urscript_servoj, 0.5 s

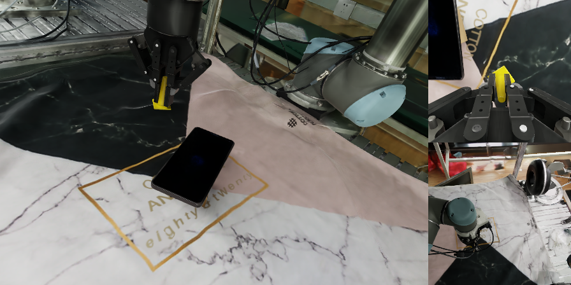R joints -23 -93 106 -102 -90 -44, 462 -71 113, -1 0 -100, 41 -91 0, 15. Camera 757 252 370, -66 -45 -60, -68 70 22
servoj([-0.3984, -1.6162, 1.8485, -1.7865, -1.5623, -0.7721])
rq_move(212)

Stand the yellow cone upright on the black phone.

servoj([-0.1492, -1.5797, 1.7932, -1.7676, -1.5601, -0.5237])
rq_move(254)
